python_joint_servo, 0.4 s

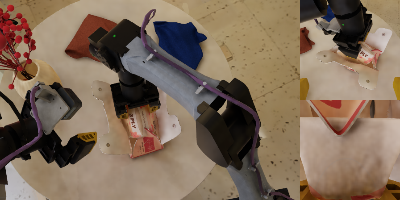R joints 37 127 115 -91 -9 32, 287 14 110, -27 -2 -96, 6 -100 0, 51. L joints 6 65 67 -66 46 55, 246 138 262, 39 -68 -62, -87 -50 0, 92. Camera 50 28 818, 34 -7 -94, -19 -98 0
right.servo_j([0.641, 2.215, 2.005, -1.594, -0.149, 0.557])
right.gripper.move(0.051)
left.servo_j([0.110, 1.134, 1.171, -1.144, 0.804, 0.957])
left.gripper.move(0.092)

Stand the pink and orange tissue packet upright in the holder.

right.servo_j([0.633, 2.290, 1.983, -1.542, -0.157, 0.534])
right.gripper.move(0.047)
left.gripper.move(0.093)
